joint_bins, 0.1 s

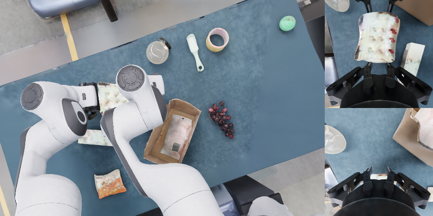R joints -117 -51 137 -88 40 123 61, 612 95 87, 0 3 -100, -99 14 1, 47. L joints 11 32 -7 -106 -10 135 66, 638 267 91, -1 -20 -98, -99 14 -2, 42. Camera 483 48 952, 7 -3 -100, -30 -95 0

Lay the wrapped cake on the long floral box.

133 128 126 127 129 128 130 140 131 125 128 124 128 129 131 127
